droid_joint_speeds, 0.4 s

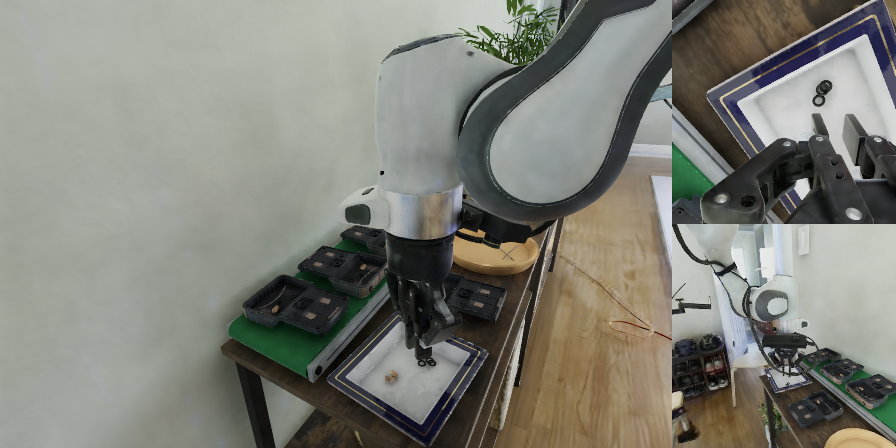R joints 2 22 10 -129 -8 150 -38, 521 121 48, -2 1 -100, -81 58 3, 20. Camera 380 463 390, 55 -73 -42, -82 -57 -7

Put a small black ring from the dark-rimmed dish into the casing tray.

[-0.01, -0.01, 0.00, -0.01, 0.01, 0.02, 0.01, 0.78]
